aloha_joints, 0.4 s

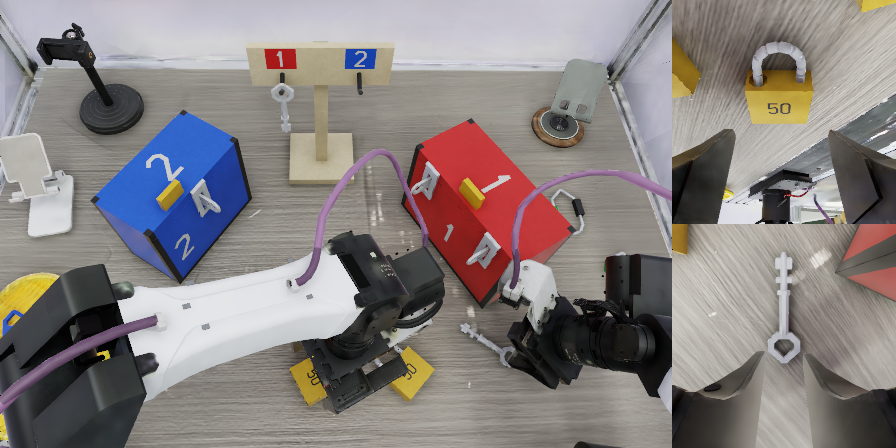R joints -9 58 27 -42 -31 -58, 180 -268 46, 33 48 -81, 81 -58 -2, 29. L joints -63 117 89 -66 0 -1, 152 9 58, -3 6 -100, -88 -48 0, 78. Camera 5 0 720, 48 -2 -88, -1 -100 2
[-1.093, 2.044, 1.553, -1.146, -0.001, -0.025, 0.89, -0.154, 1.013, 0.468, -0.726, -0.542, -1.006, 0.34]

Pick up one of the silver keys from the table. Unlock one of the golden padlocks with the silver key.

[-1.091, 2.044, 1.559, -1.162, 0.002, -0.020, 0.90, -0.158, 1.010, 0.477, -0.729, -0.557, -1.014, 0.34]
